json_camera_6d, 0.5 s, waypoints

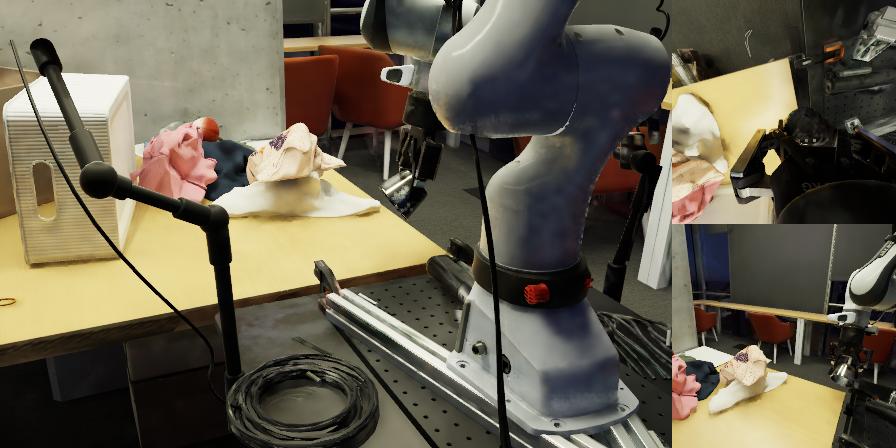R 124 -55 1138, -20 94 27, 17 31 -94, 70. Camera 515, 0 -93 -38
{"arm": {"position": [0.124, -0.055, 1.138], "rotation": [0.964, 0.143, 0.224, 0.172, 0.307, -0.936], "gripper": 0.070}}

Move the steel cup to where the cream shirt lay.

{"arm": {"position": [0.012, -0.021, 1.180], "rotation": [0.656, 0.548, 0.518, 0.388, 0.344, -0.855], "gripper": 0.030}}
